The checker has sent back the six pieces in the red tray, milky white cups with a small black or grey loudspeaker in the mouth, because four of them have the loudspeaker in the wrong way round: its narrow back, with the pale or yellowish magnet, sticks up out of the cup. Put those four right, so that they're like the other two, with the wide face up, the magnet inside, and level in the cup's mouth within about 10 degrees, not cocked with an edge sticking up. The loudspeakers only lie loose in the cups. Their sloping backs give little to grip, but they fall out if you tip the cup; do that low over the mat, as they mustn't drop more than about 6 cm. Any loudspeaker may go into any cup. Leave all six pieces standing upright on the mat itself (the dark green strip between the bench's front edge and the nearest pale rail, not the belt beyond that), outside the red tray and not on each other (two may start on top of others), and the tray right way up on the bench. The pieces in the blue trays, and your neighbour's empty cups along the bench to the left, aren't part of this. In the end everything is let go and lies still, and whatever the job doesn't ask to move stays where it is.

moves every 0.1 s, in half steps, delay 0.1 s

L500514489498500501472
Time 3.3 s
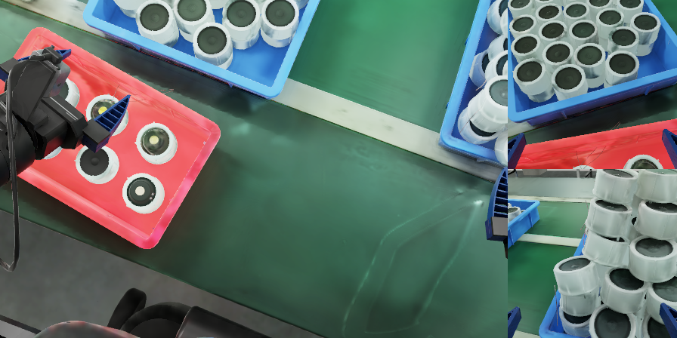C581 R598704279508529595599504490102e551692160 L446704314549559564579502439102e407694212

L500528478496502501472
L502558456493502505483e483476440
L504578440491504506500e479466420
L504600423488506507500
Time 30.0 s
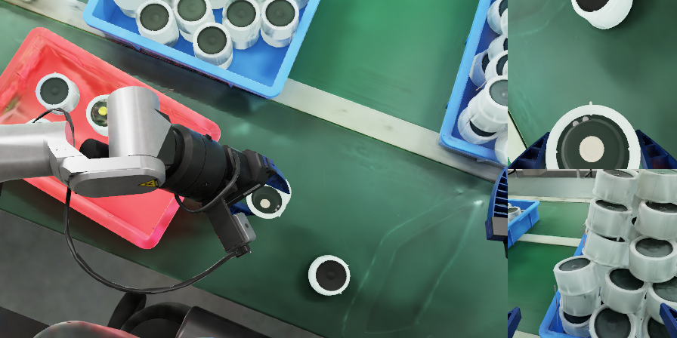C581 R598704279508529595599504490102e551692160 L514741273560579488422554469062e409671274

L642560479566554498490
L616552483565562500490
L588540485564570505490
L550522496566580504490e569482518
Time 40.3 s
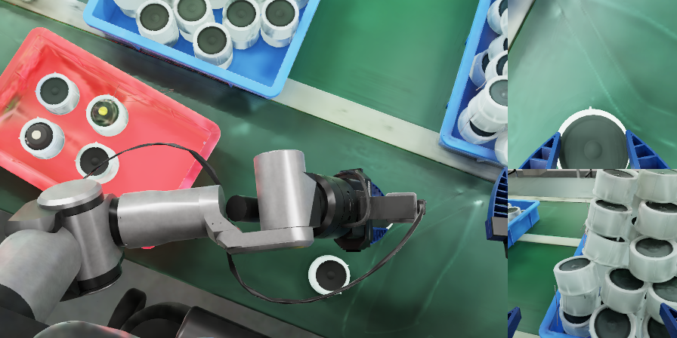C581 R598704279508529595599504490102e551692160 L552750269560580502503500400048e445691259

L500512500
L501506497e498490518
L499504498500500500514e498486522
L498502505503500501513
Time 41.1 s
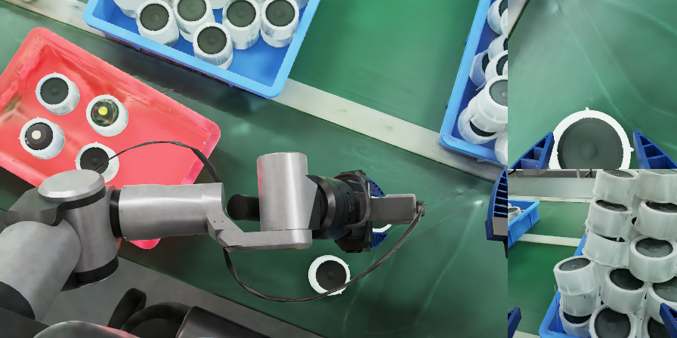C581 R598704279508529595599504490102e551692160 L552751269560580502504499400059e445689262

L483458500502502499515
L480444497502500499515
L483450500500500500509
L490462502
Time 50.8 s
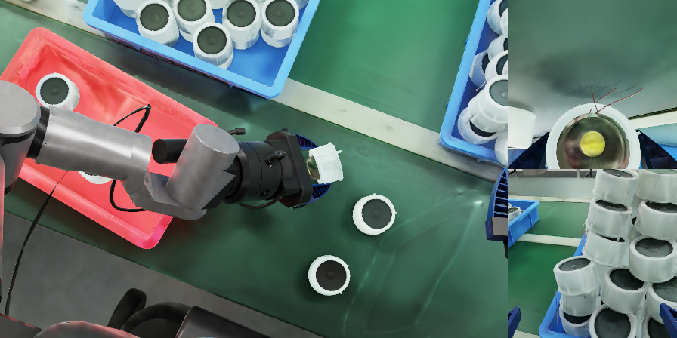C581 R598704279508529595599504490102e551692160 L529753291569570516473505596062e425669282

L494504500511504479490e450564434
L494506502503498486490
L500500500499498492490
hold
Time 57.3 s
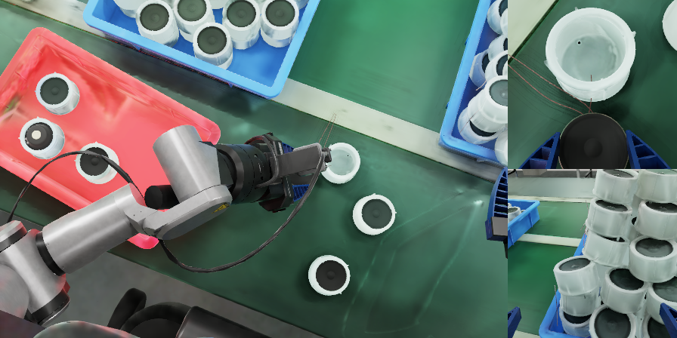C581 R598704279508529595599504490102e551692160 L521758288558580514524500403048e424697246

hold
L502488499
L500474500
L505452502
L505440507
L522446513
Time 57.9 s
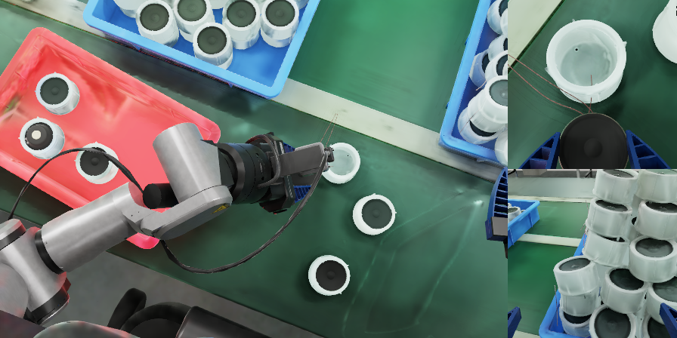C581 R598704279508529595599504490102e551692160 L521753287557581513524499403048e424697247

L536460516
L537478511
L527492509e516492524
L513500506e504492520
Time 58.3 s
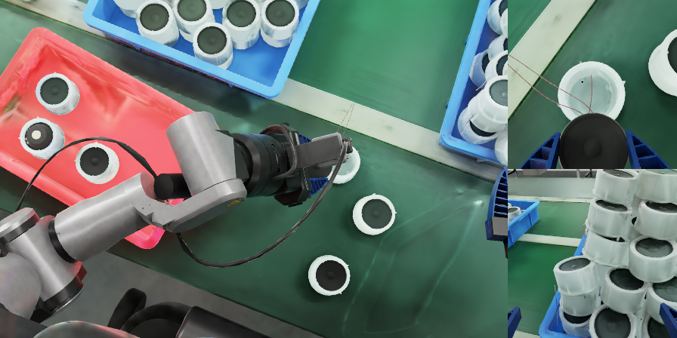C581 R598704279508529595599504490102e551692160 L527746289558580514524500403048e429696250

L503500503
hold
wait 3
L512500504
L524500506
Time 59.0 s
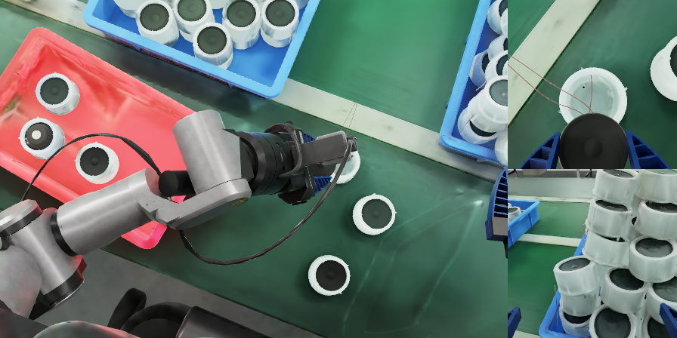C581 R598704279508529595599504490102e551692160 L528746290558580514524500403048e430695253

L542500507
L550506513
L538514509e527488524
L522520506e509488524
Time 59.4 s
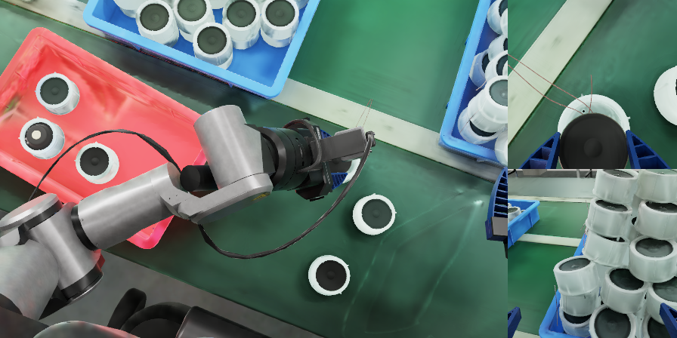C581 R598704279508529595599504490102e551692160 L536747291558580514524499403048e436694255

L505522502
L503516501
L502510499
L502506499
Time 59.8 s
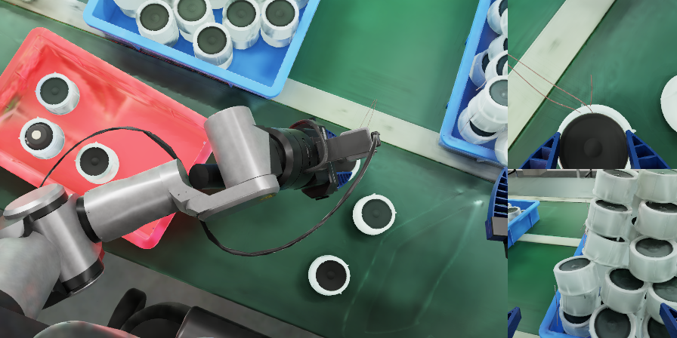C581 R598704279508529595599504490102e551692160 L538751292558580514524500403048e437693258

L502502499502500499514e493492516
L501502497500500500513e490490519
L497502499501502502509
hold
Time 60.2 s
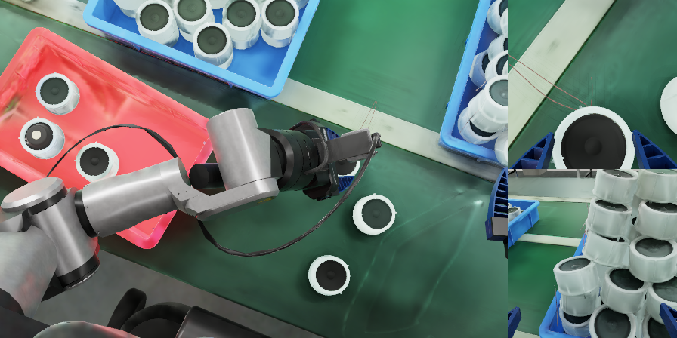C581 R598704279508529595599504490102e551692160 L538751292558580514524500403059e436692259

L493488498
L488478498
L482458498501500497515
L477446496499500498515e468488517
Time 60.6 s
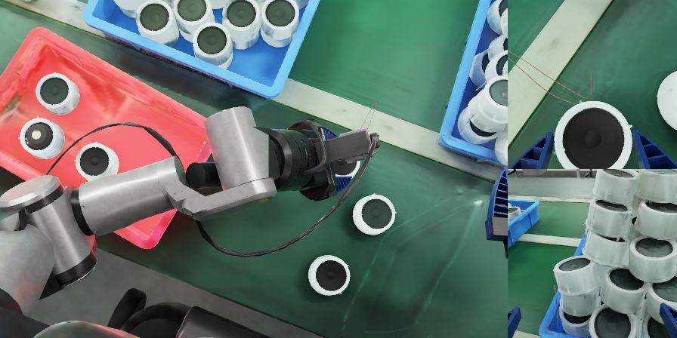C581 R598704279508529595599504490102e551692160 L536748291558580514524500403062e434692260

L481452495500500500509e474488517
L488464498
L497480499
L501490502
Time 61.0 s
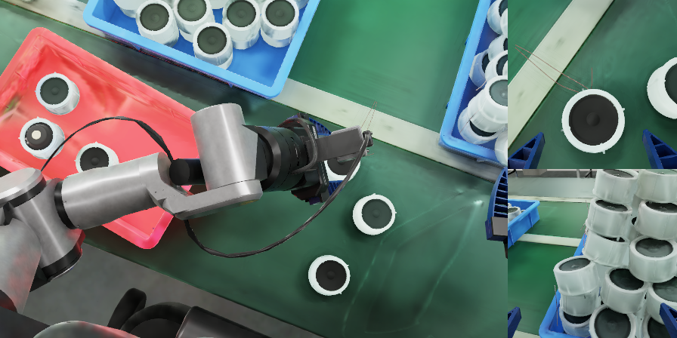C581 R598704279508529595599504490102e551692160 L533741291557581514524500403074e430690262

L502494499
L502496499
L502496499
hold
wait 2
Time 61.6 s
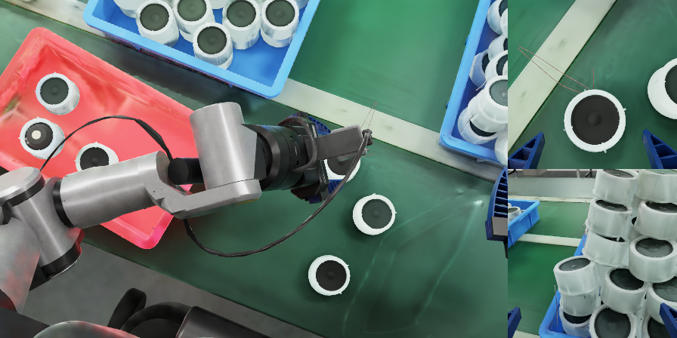C581 R598704279508529595599504490102e551692160 L533740291558580515524500403074e430690262

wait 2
L479500502499496498500
L458500502499492498500
L412504505500484500500
L380502506501480502500
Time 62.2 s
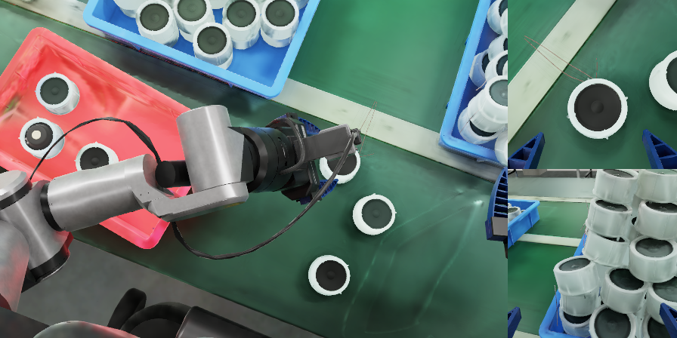C581 R598704279508529595599504490102e551692160 L527739291558580517528500404074e423690260

L353506508499476503500
L346506507499472503500
L341506506501472502500e383472415
L343504506500474500500e391460408
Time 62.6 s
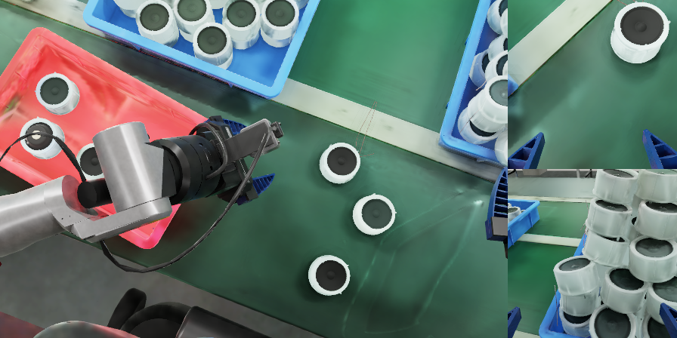C581 R598704279508529595599504490102e551692160 L499739292554580526544500410074e401687249

L340506507499472503500
L339506505499472503500
L340504503499472503500
L338506503499472503500
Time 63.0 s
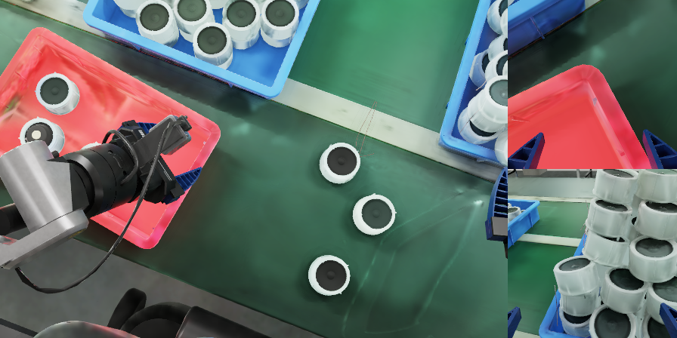C581 R598704279508529595599504490102e551692160 L468739294549579536560500420074e381675233

L340504503499472503500
L335506502499472503500
L334508503500472504500e469414443
L334510503498472505500e479418457
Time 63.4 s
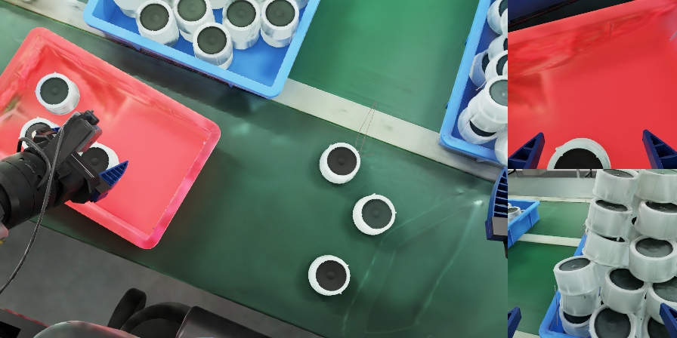C581 R598704279508529595599504490102e551692160 L438739295542579545574499433074e370656220

L349512503497474503500
L361516503500478504500
L403516499500486504500
L437516497497490503500
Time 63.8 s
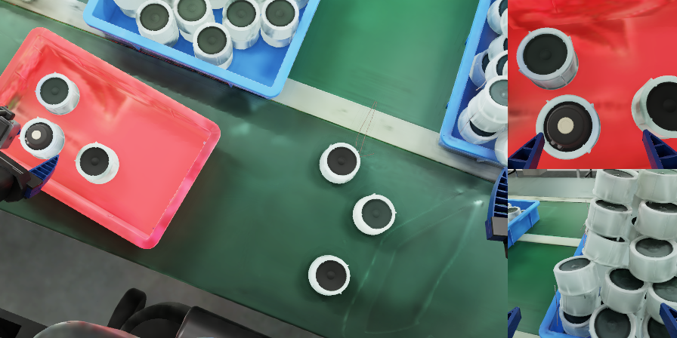C581 R598704279508529595599504490102e551692160 L411741297533579551584500446074e366642216

L471508496
L485506495
L495502498
L495502498
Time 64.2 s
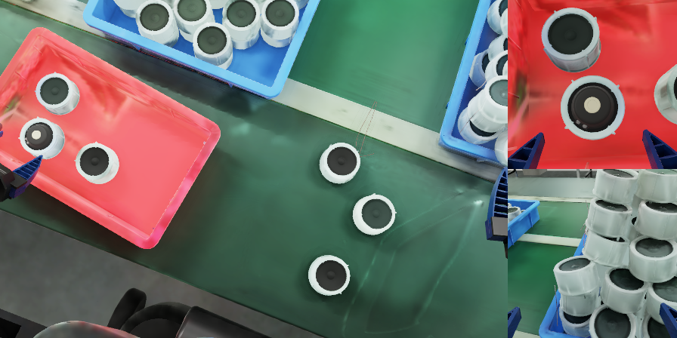C581 R598704279508529595599504490102e551692160 L406742297531580551586500448074e366639218

L495502498
L495502498
L496502500
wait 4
L505512507
L510524513
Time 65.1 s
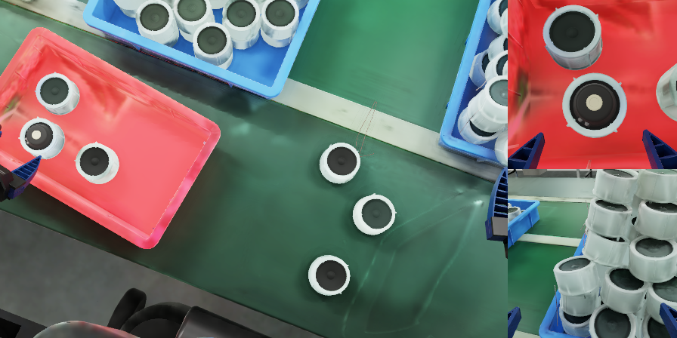C581 R598704279508529595599504490102e551692160 L405743297531580551586500448074e366640218

L518538525
L524548534
L524544534
L522536530
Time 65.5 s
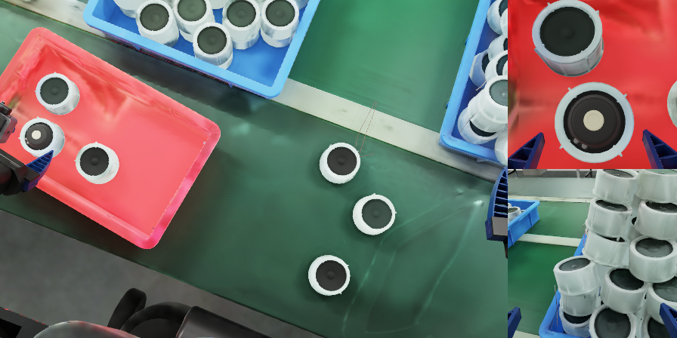C581 R598704279508529595599504490102e551692160 L408751301530581551586500449074e367649221

L514522520
L509512512
L502504506502500499473
L503502501502500499473
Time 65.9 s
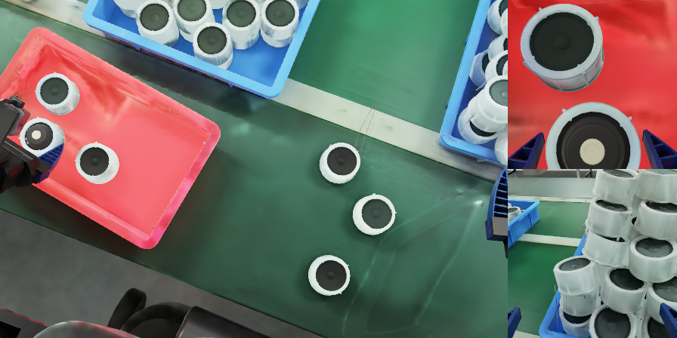C581 R598704279508529595599504490102e551692160 L410755304531580551586500448068e369655223

L503500501500500500483
L501500502500500500485
L501500502500500500485
L501500502500500500485
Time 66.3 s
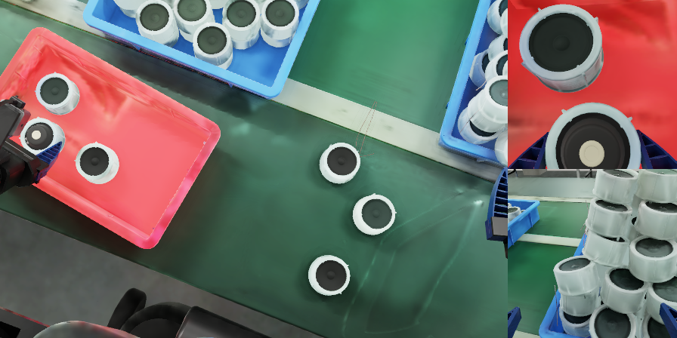C581 R598704279508529595599504490102e551692160 L410755304531580551586500449062e369655223

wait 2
L500488500
L500476500
L501452502
L501436502
L501426502
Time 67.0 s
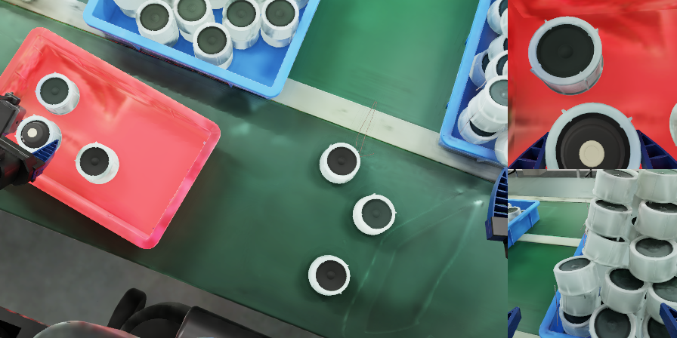C581 R598704279508529595599504490102e551692160 L410749304531580551586500449062e368651222

L500426500
L500444500
L501462497
L501482497
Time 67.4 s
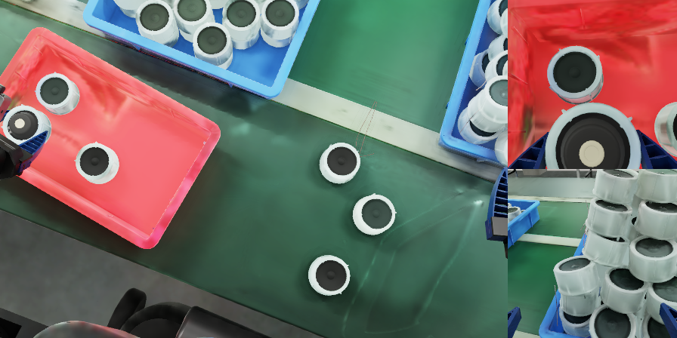C581 R598704279508529595599504490102e551692160 L410737305531580551586500449062e366642221

L502492499
hold
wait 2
L516498496500504500490
L529500491500508500490
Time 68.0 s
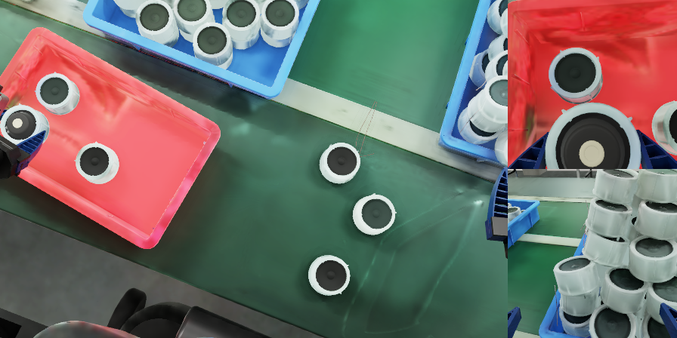C581 R598704279508529595599504490102e551692160 L411735304531580551585500448062e366641220

L558500484500514500490
L581500477500518500490
L607496471501522497490
L617496469501526497490
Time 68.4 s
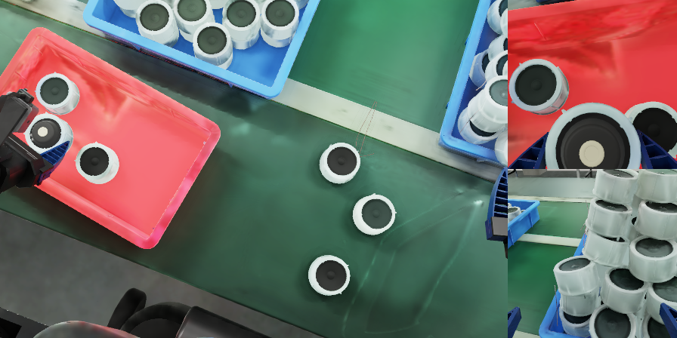C581 R598704279508529595599504490102e551692160 L422736300535581547580501440062e367645220

L622496467501528497490
L622498467501528497490e522570517
L626498466502530499490e528576523
L627494467504532499490
